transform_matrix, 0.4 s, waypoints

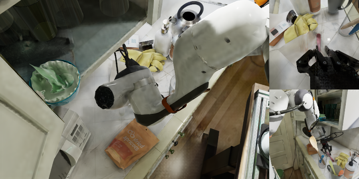R 561 -54 27, -14 -58 -80, -88 45 -17, 36. Camera 432 353 870, 17 -42 -89, -93 -36 0
matrix: -0.462 -0.876 -0.138 0.561 -0.678 0.449 -0.582 -0.054 0.572 -0.175 -0.801 0.027; gripper: 0.036

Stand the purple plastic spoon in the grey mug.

matrix: -0.461 -0.879 -0.122 0.568 -0.687 0.441 -0.578 -0.056 0.562 -0.182 -0.807 0.018
